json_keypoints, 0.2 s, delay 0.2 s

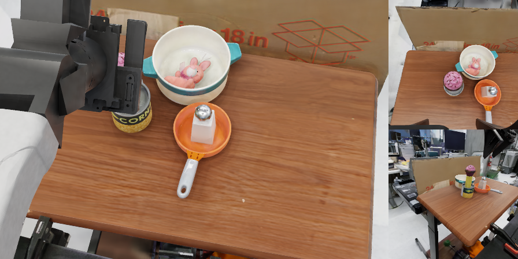R 469 63 214, 65 9 -76, 13 -99 0, 71. Camera 158 -144 798, 44 12 -89, 27 -96 0
{"arm": {"points": [391.2, 52.7, 304.6, 463.2, 108.5, 214.0, 475.0, 17.9, 213.7]}}

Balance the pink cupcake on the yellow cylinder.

{"arm": {"points": [388.8, 52.0, 310.4, 462.6, 107.4, 221.2, 474.3, 17.2, 221.2]}}
